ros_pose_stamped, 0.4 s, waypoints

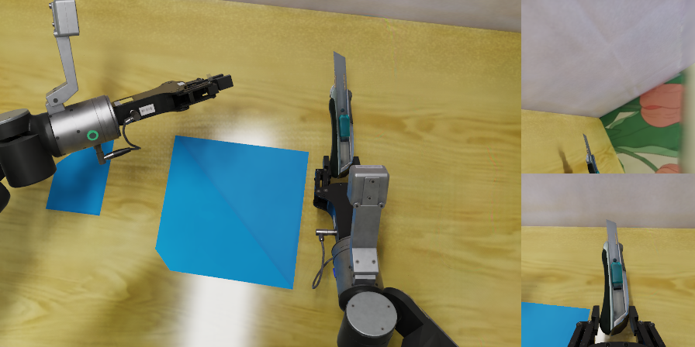R 421 -58 62, 87 15 -47, 12 -99 -9, 35. L 482 122 176, 47 -88 -12, -43 -34 84, 35. Camera 163 26 981, 25 3 -97, 12 -99 0
right_pose: {position: {x: 0.4215, y: -0.0584, z: 0.0622}, orientation: {x: -0.856, y: -0.029, z: -0.512, w: 0.069}}
right_gripper: {position: 0.0351}
left_pose: {position: {x: 0.4822, y: 0.1218, z: 0.1761}, orientation: {x: 0.746, y: -0.028, z: 0.337, w: 0.573}}
left_gripper: {position: 0.0349}

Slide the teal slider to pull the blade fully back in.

right_pose: {position: {x: 0.4315, y: 0.0327, z: 0.1078}, orientation: {x: -0.768, y: -0.096, z: -0.610, w: 0.171}}
right_gripper: {position: 0.0000}
left_pose: {position: {x: 0.4821, y: 0.1220, z: 0.1761}, orientation: {x: 0.747, y: -0.028, z: 0.337, w: 0.573}}
left_gripper: {position: 0.0360}
